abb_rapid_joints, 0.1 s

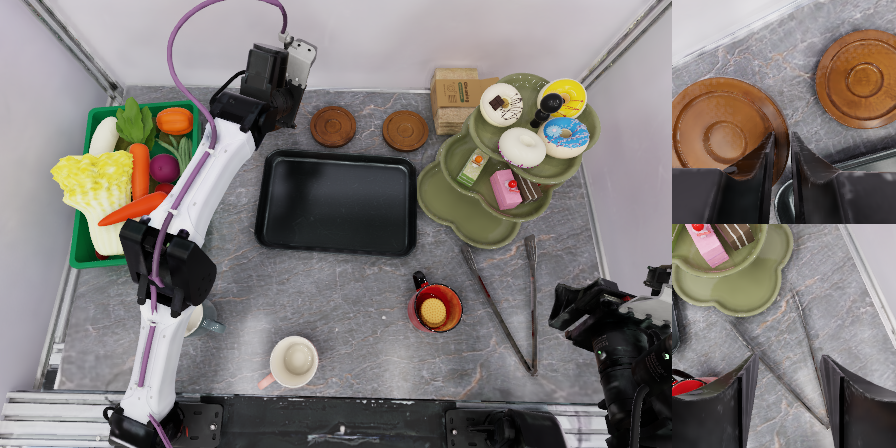R joints -7 35 47 -41 11 6, 221 -359 234, 82 -29 -49, -33 -94 0, 51. L joints -18 150 144 -38 -3 9, 623 112 100, 71 -18 -68, -37 -92 -15, 12. Camera 150 2 766, 31 0 -95, 2 -100 0
T_ROB_R: MoveAbsJ [-7.0,35.3,46.7,-41.2,11.3,6.1], vmax, fine, tool0;
T_ROB_R: g_MoveTo 50.8;
T_ROB_L: MoveAbsJ [-17.9,149.9,144.0,-37.6,-2.8,8.9], vmax, fine, tool0;
T_ROB_L: g_MoveTo 12.0;

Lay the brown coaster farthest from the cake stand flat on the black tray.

T_ROB_R: g_MoveTo 50.1;
T_ROB_L: MoveAbsJ [-18.6,145.7,136.6,-33.6,-3.0,8.6], vmax, fine, tool0;
T_ROB_L: g_MoveTo 0.0;
